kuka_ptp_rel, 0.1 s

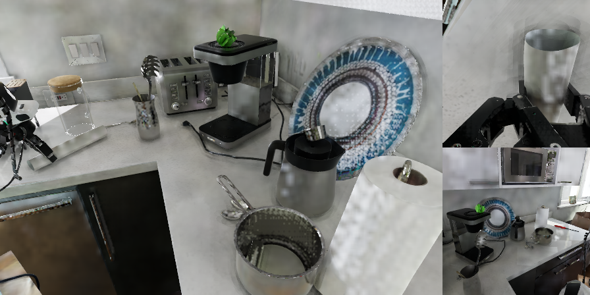R joints 1 3 51 -138 -37 150 77, 353 407 22, 34 2 -94, -8 100 0, 43. Camera 135 -562 539, 64 56 -53, 65 -76 -2

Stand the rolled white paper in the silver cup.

PTP_REL {A1 0.33, A2 -2.19, A3 -0.11, A4 0.10, A5 4.24, A6 -0.78, A7 -3.36}
GRIP(42.3)
